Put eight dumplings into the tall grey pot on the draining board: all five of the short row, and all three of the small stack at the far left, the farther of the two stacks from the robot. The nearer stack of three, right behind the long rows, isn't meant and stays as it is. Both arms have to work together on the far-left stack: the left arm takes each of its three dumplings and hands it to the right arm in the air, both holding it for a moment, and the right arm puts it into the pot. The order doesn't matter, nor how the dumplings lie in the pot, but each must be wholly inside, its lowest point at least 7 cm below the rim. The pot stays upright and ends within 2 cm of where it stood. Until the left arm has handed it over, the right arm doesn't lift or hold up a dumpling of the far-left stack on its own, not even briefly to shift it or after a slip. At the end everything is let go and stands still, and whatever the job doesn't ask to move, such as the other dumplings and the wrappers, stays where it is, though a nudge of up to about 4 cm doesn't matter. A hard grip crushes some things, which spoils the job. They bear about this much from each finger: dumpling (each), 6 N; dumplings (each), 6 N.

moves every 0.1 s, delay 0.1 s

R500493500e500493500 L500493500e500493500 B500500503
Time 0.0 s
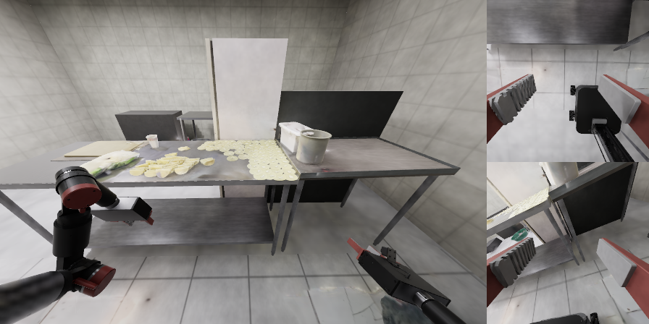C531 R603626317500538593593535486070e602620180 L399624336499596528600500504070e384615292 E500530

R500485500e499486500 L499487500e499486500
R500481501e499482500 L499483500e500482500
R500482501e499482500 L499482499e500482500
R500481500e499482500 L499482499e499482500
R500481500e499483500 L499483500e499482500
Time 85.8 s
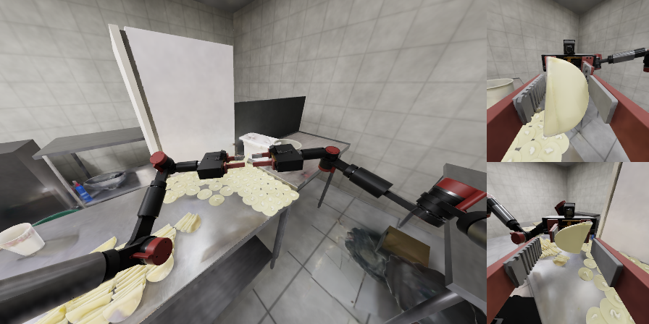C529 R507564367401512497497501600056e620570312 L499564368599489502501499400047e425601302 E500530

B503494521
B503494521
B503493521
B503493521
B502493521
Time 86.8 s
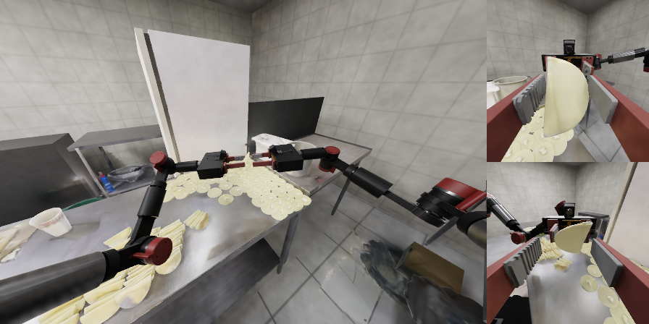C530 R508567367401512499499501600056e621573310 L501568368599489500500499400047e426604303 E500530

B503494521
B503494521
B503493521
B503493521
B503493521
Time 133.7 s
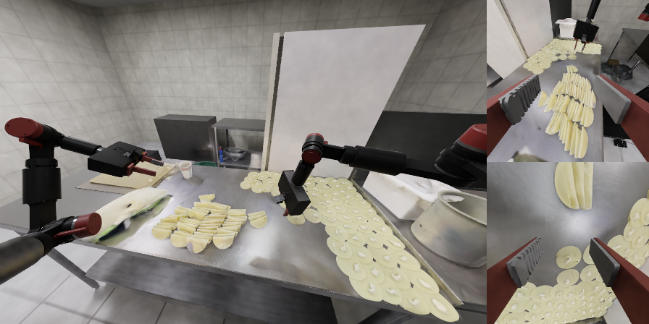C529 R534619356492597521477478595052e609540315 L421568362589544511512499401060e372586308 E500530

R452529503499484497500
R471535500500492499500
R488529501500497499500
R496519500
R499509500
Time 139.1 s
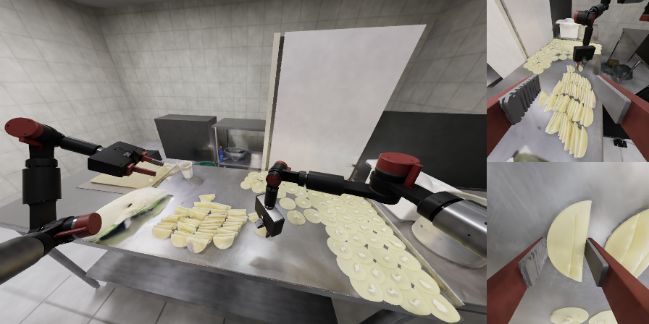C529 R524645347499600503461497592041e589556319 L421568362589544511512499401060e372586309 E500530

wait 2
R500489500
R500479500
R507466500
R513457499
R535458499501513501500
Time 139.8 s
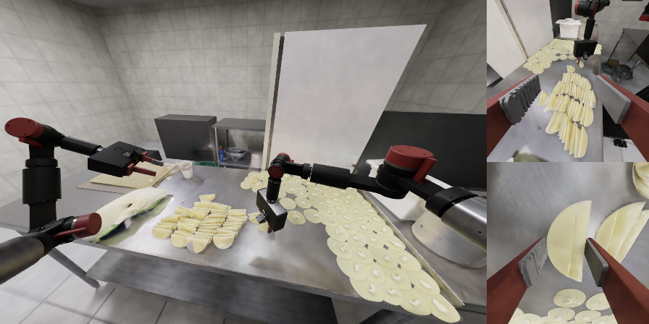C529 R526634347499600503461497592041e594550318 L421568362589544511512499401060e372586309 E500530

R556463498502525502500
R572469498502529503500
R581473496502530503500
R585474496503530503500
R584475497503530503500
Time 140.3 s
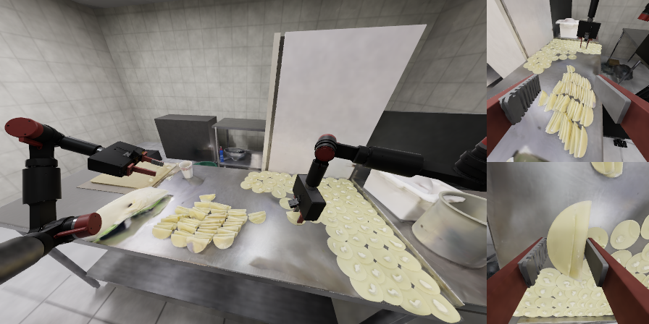C529 R559616345497600507507493599041e624538309 L421568362589544511512499401060e372586309 E500530

R584474496502531503500
R584474496502531503500
R584475495503530503500
R584475495503531503500
R584474495503531504500
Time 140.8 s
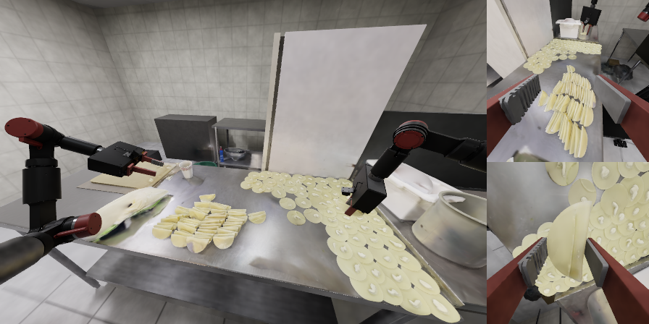C529 R604603343498599514560490579041e654534283 L421568362589544510512499401060e372586309 E500530

R583474495503531504500
R584476494503531503500
R583477494502531503500
R584480494502532503500
R585483495503532503500
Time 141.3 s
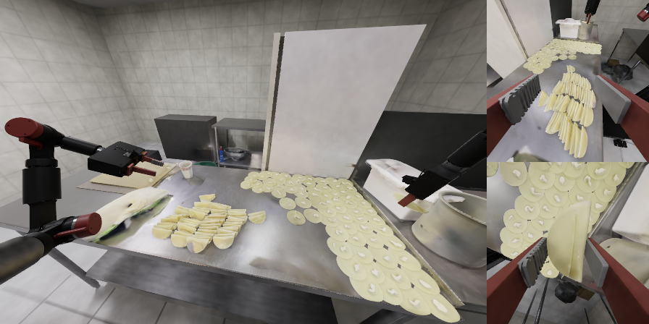C529 R653589340502598519596493526040e666537262 L421568362589544510512499401060e372586309 E500530

R585488494503531504500
R583493494503530503500
R582498494502531503500
R579501495502531503500
R559517497500522503500
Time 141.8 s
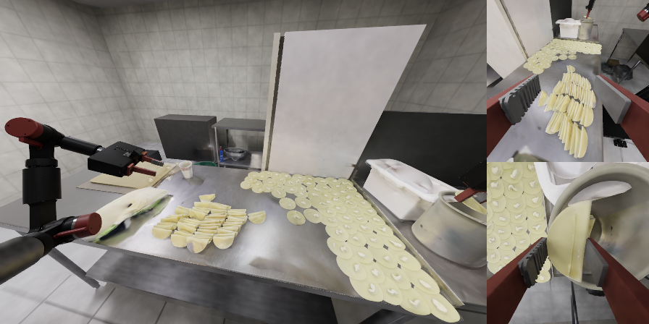C529 R694586337508598520596498473040e667538259 L421568362589544510512499401060e372586309 E500530

R541532498498514503500
R520540500496507502500
R505543501496502502500
R500541502497500502500
R502538502
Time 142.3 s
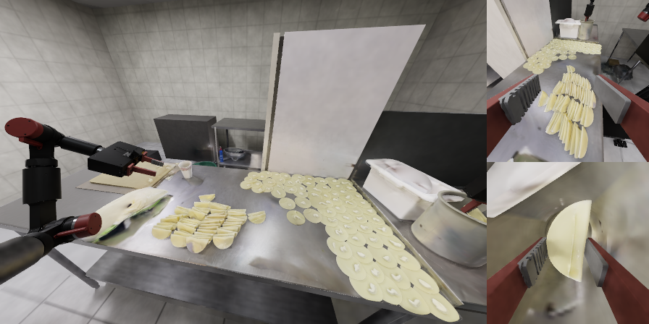C529 R709603337507599515590500456040e666540267 L421568362589544510512499401060e372586309 E500530

R502536502
R501537502498500501500
R501539502e499512508
R501541502
R500531500
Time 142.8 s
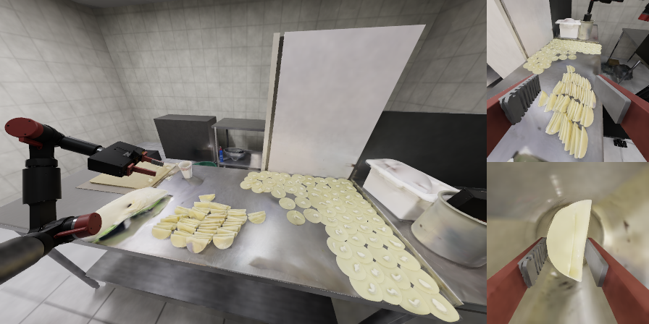C529 R710626339506599513590501456040e666548270 L421568362589544510512499401060e372586309 E500530

R500520500
R500509500
R500502500
hold
hold
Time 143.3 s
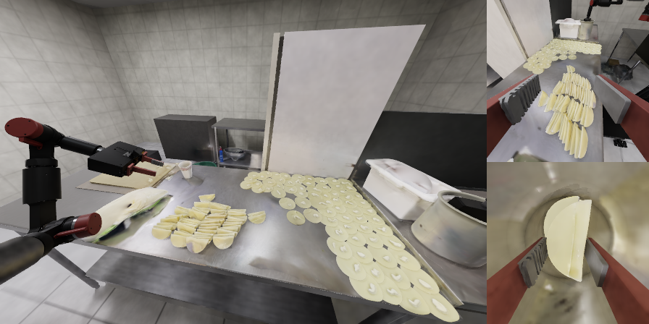C529 R710631338506599512590500456040e666551271 L421568362589544510512499401060e372586309 E500530

hold
hold
R500500500500500500512
R500500500500500500512
R500500500500500500506
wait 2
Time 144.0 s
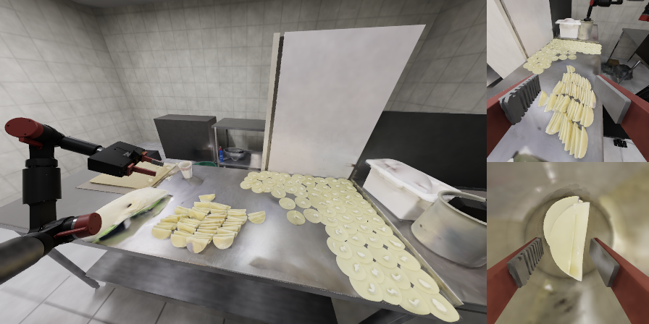C529 R710631338506599512590500456052e666550270 L421568362589544510512499401060e372586309 E500530

hold
R499490500
R499480499
R499460498
R498444497501500499500
R498434497503500498500
R498428497505500498500
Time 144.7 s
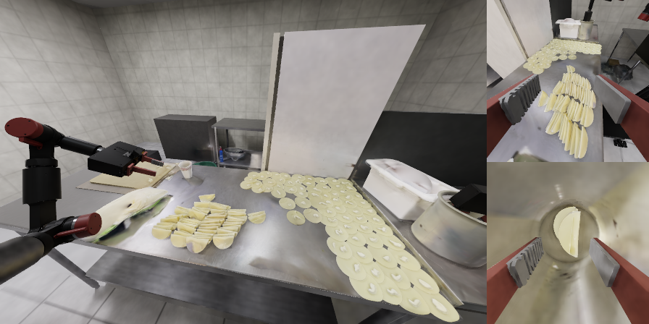C529 R709611337506599514590500456052e666544268 L421568362589544510512499401060e372586309 E500530

R477439500504493497500
R456450505504486496500
R435472507502478496500
R421493509500473496500
R416504510499472496500
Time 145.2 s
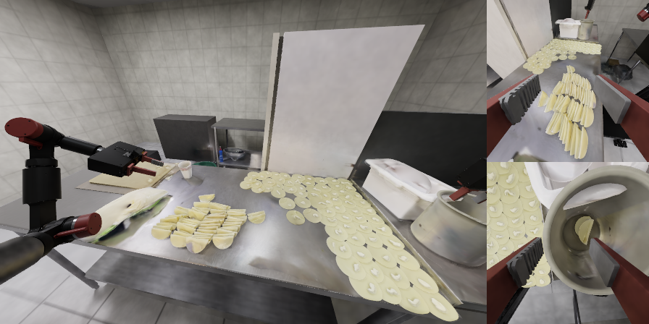C529 R687587340508597521598496480052e667537260 L421568362589544510512499401060e372586309 E500530

R417506511499474496500
R416511511498473496500
R415514512498471496500
R416517511499471495500
R416519511499472495500
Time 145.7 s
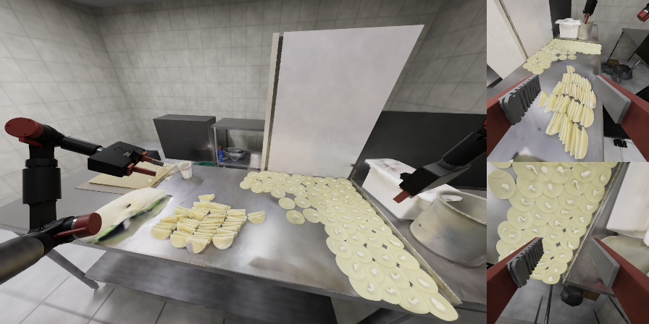C529 R642592345504597522594489532052e664535266 L421568362589544510512499401060e372586309 E500530

R416521511499473496500
R416521511499473496500
R416521511498472496500
R416521511498472496500
R415521511499472496500
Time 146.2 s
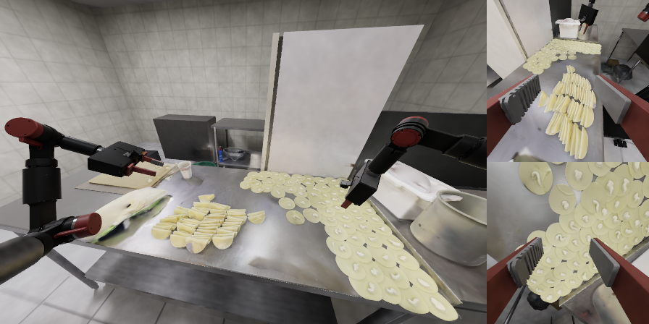C529 R597603351501598521565484574052e649532289 L421568362589544511512499401060e372586309 E500530

R415521511499472495500
R415521510499473495500e435503543
R415521510499473496500e431507537
R415521510499472496500
R415522509498473496500
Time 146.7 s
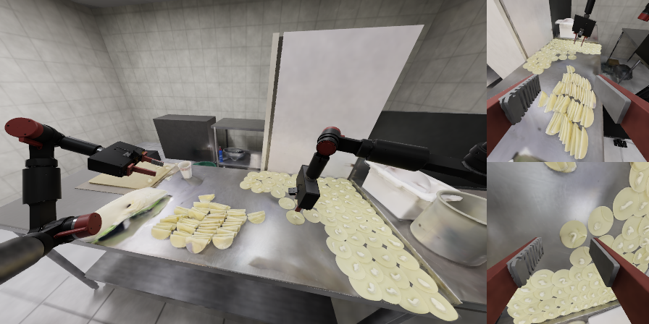C529 R553614358498598519518482597052e617535311 L421568362589544511512499401060e372586309 E500530

R421522508498475496500
R428523507499476496500
R452529504499485498500
R472535501500493499500
R488529501500497499500
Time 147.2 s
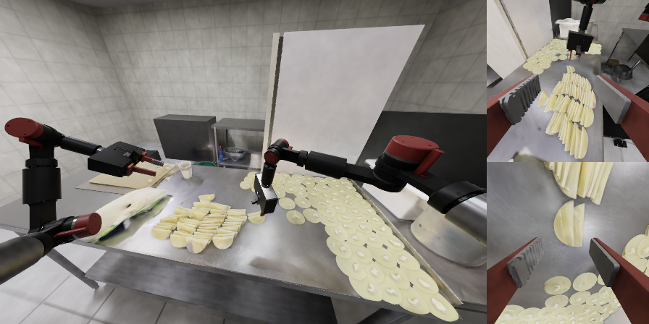C529 R518629362497599516479484596052e584546318 L420568362589544511512499401060e372586308 E500530

R495519499
R500509500
R500503500
hold
hold
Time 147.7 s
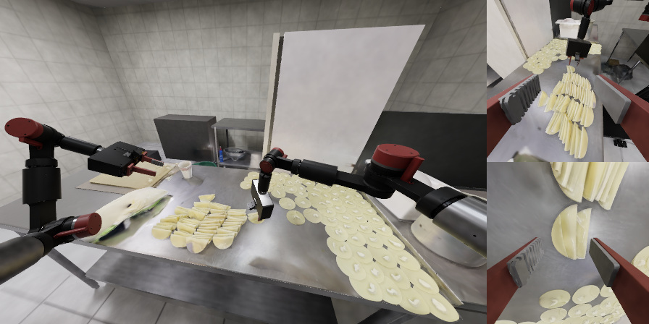C529 R517634362497599515478484596052e581551318 L421568362589544511512499401060e372586309 E500530

hold
R501509501500499500500
R501518503500498500500
R501519502
R501516500500499500500
R500513499
R500511499
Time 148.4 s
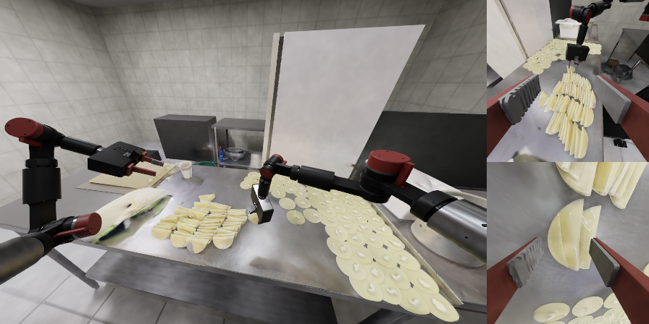C529 R517642363496599515476484596052e581554318 L421568362589544511512499401060e372586309 E500530

R501506496
R502501494
R503500492498499500500
R503501490496500499500
R503501489496500499500
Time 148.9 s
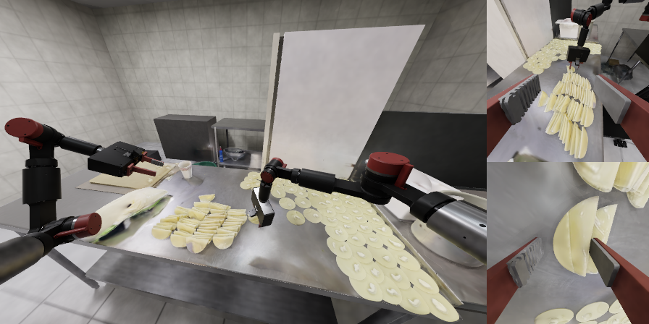C529 R518644360497599514475486596052e583556318 L421568362589544511512499401060e372586309 E500530

R503501488496500499500
R503501488496500499500
R503501488495500499500
R503502488495500499500
R503502488496500499500
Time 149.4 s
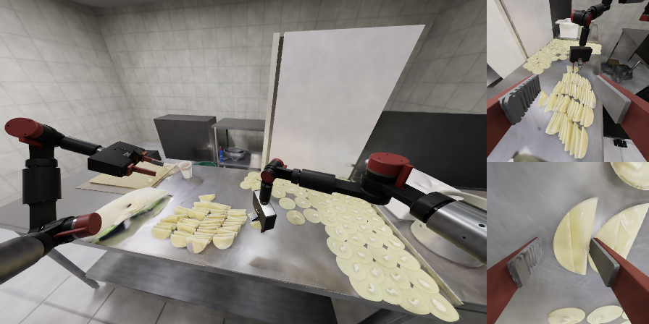C529 R520644354499600506475494597052e583556319 L421568362589544511512499401060e372586309 E500530

R503501490
R502500492
R502499495
R501497498
R500497502
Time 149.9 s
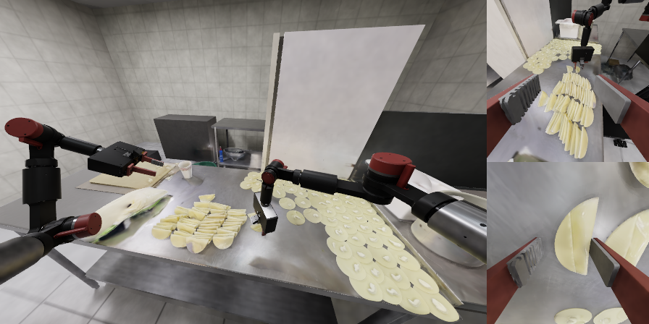C529 R520644350499600503474497597052e584556319 L421568362589544511512499401060e372586309 E500530

R499498505
R499499504
hold
hold
hold
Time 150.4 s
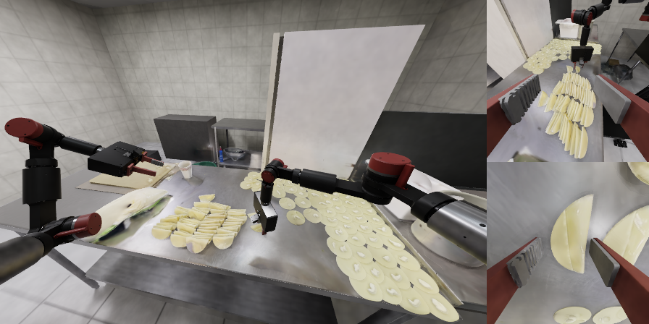C529 R521644351500600503475497597052e583556319 L421568362589544511512499401060e372586309 E500530

R500501501
R500503502
R499503502500501500495
R500504501500501500495
R500503501
R500502500
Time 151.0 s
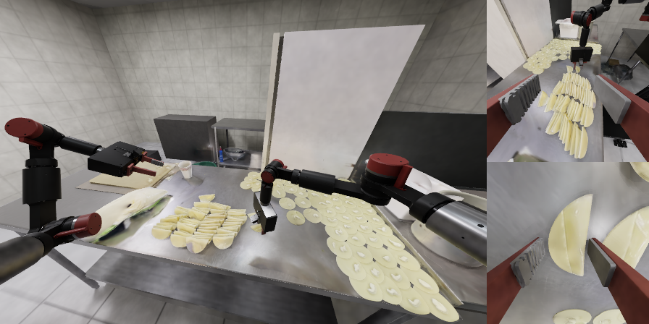C529 R520645352499600503475497597048e583557319 L421568362589544511512499401060e372586309 E500530

R500502500500500500491
R500501500500500500491
R500500500500500500495
hold
hold
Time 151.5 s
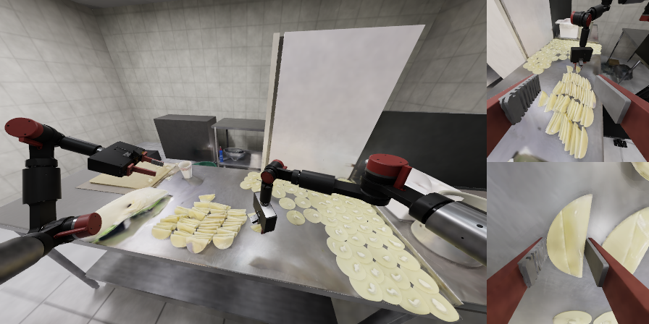C529 R520645352499600503475497597041e583557319 L421568362589544511512499401060e372586309 E500530

hold
hold
R500499500
R500498500
hold
R500497500
R500495500
R500497500
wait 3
R500489500
R500479500
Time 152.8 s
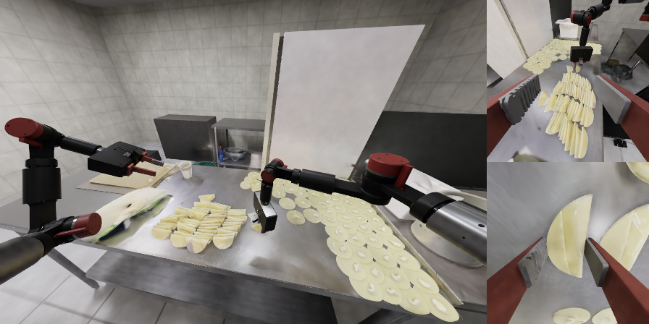C529 R521644352500600503475497597041e584555319 L421568362589544511512499401060e372586309 E500530

R507466500
R514457499
R537458498501512501500
R556462496502524502500
R574468496503527502500
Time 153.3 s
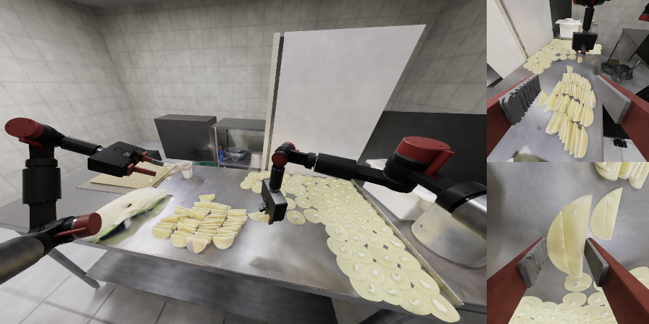C529 R531625350498600504487496599041e596545317 L420568362589544511512499401060e372586309 E500530

R582473495503527503500
R585475495502528503500
R584476494502528503500
R584475494503528503500
R584475493503528502500
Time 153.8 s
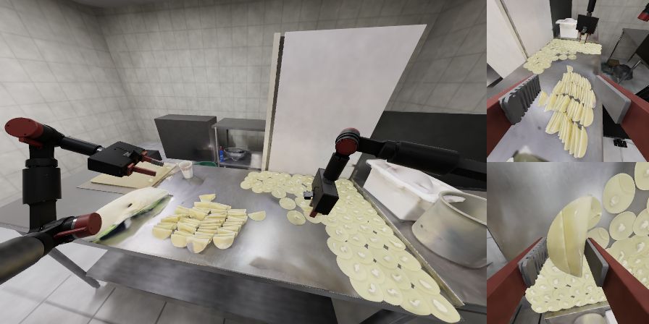C529 R574611348497599510539492592041e634535302 L421568362589544510512499401060e372586309 E500530

R584475493502528502500
R584475493502528503500
R584475493503529503500
R583475493503529503500
R582477493503528503500
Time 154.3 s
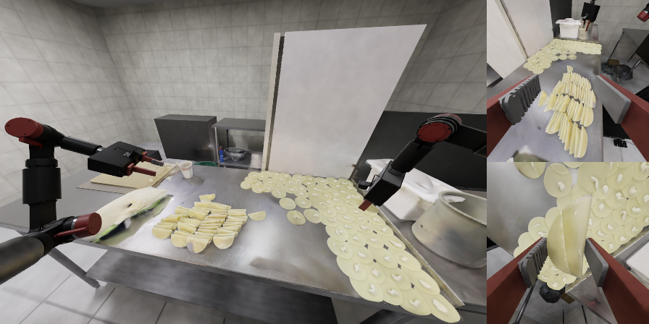C529 R622596343500599515583492555041e659533275 L421568362589544510512499401060e372586309 E500530

R584477492503529503500
R584479492503530503500
R585482492503530503500
R583488492502528503500
R585491492502528503500
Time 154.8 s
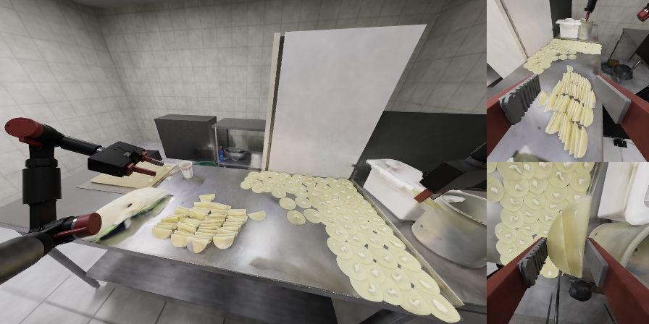C529 R663587340504598519600494508041e667536260 L421568362589544510512499401060e372586309 E500530

R584495492503528503500
R581499492503528503500
R566513494500523503500
R552526496498518503500
R527538499497509502500
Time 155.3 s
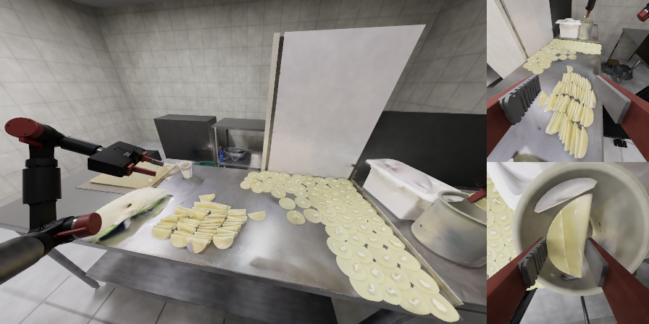C529 R705589336508598519592500460041e666536262 L421568362589544510512499401060e372586309 E500530

R506544501496502502500
R501542501497500501500
R502539502498500500500
R501537502
R501537502499500501500
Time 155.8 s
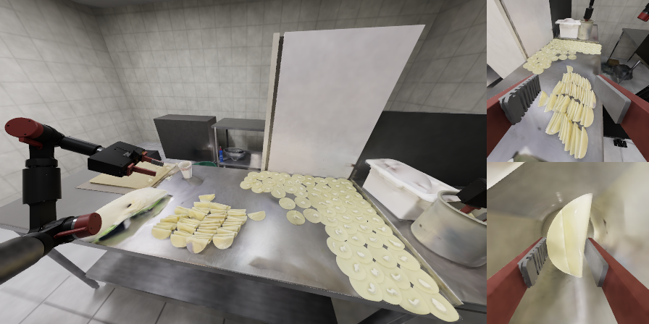C529 R710610337507599514590500456041e666542268 L421568362589544510512499401060e372586309 E500530

R502538502
R502540502
R501530501
R500520500
R500509499
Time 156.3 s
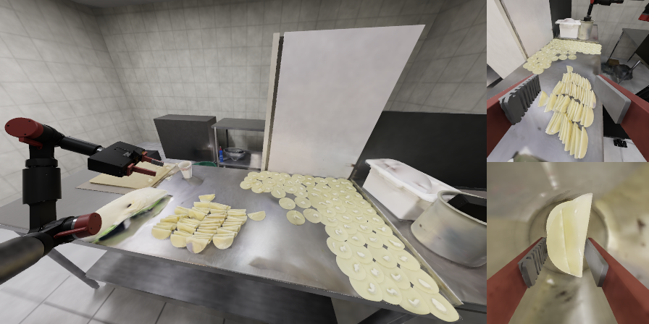C529 R710628338506599513590500456041e666549270 L421568362589544510512499401060e372586309 E500530

R500502499
hold
hold
R500500500499500500519
R500500500499500500519
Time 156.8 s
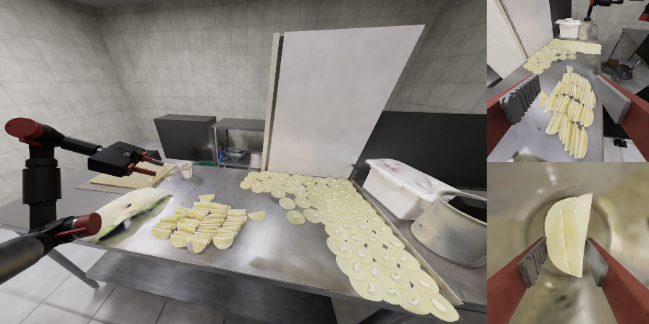C529 R710630338506599513590500456044e666550269 L421568362589544510512499401060e372586309 E500530

R500500501500500500511
hold
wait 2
R500490499
R499480499
R499461498
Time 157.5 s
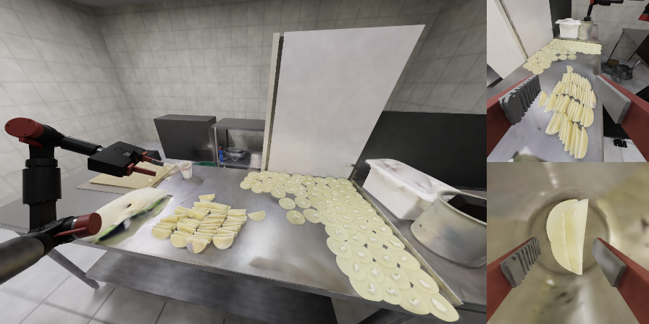C529 R710625338506599513590501456059e666547269 L421568362589544510512499401060e372586309 E500530

R498444497501500500500
R498433498504500499500
R498428498505500498500
R474439503505492498500
R449453508505483499500
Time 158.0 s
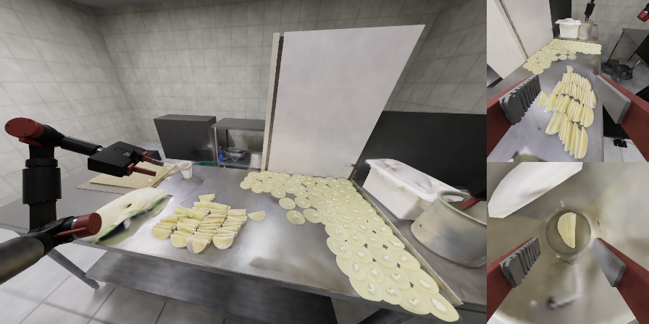C529 R705593337508598518592500461059e666538265 L421568362589544510512499401060e372586309 E500530

R432478510504477500500
R420494513503473501500
R416504513502472501500
R415507513502473501500
R416511513501472501500
